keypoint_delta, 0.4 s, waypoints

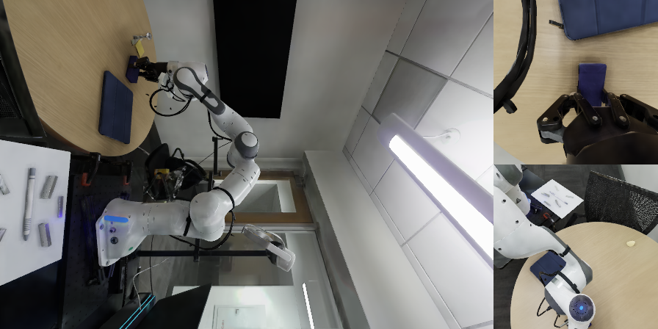R -803 509 -683, 0 100 1, 100 0 -5, 44. Camera 499, -96 -3 -27, 3 -100 0

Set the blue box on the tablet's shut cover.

R506454540539500498459501502
